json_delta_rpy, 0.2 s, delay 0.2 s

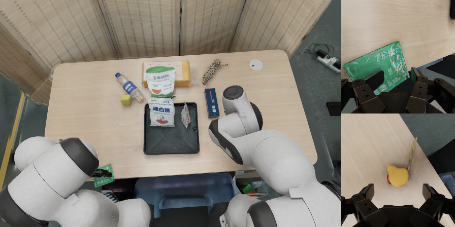R 358 -256 161, -15 -31 -94, -89 45 -1, 85. L 194 380 26, -2 -53 -85, -3 -85 53, 50. Camera 34 48 1194, 38 1 -93, 0 -100 -1

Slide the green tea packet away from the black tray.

{"right": {"position": {"x": -0.3, "y": 0.0, "z": -0.2}}, "left": {"position": {"x": -10.9, "y": 9.5, "z": 3.8}, "rotation": {"roll": -6.6, "pitch": -1.9, "yaw": 5.2}, "grip": 0.58}}
